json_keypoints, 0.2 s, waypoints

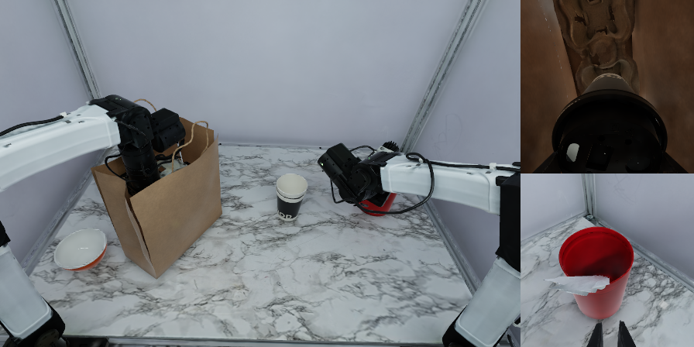R 372 -310 181, 65 -62 -44, -69 -73 1, 13. L 259 239 180, 6 3 -100, -61 -79 -6, 71. Camera -180 11 682, 75 -2 -66, 1 -100 4
{"right": {"points": [294.8, -235.3, 234.4, 383.6, -298.2, 181.2, 361.2, -321.8, 181.7]}, "left": {"points": [251.4, 235.9, 299.8, 231.3, 203.0, 177.4, 286.8, 275.2, 182.8]}}

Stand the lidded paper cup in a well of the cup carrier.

{"right": {"points": [294.8, -235.3, 234.3, 383.5, -298.2, 181.1, 361.1, -321.8, 181.6]}, "left": {"points": [252.2, 235.7, 291.6, 235.7, 203.1, 169.4, 288.3, 271.9, 174.7]}}
